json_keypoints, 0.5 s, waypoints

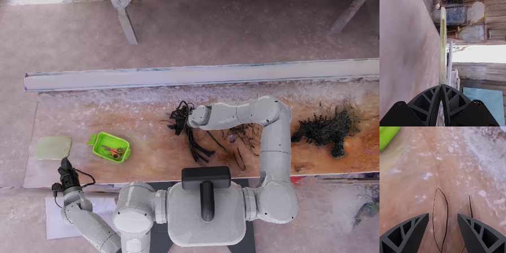R 409 130 24, 20 68 -71, 96 -27 0, 40. L 225 609 96, 88 41 -25, 22 10 97, 7. Camera -10 32 1239, 31 0 -95, -4 -100 -2
{"right": {"points": [385.2, 48.5, 108.6, 380.3, 138.2, 23.7, 437.5, 121.9, 23.9]}, "left": {"points": [120.1, 560.1, 125.4, 228.5, 610.8, 109.0, 222.4, 608.0, 82.6]}}

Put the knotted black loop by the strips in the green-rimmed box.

{"right": {"points": [383.1, 50.3, 93.6, 377.4, 139.9, 8.6, 435.0, 123.9, 8.8]}, "left": {"points": [120.0, 559.9, 125.3, 227.6, 610.2, 105.4, 223.2, 608.1, 86.1]}}
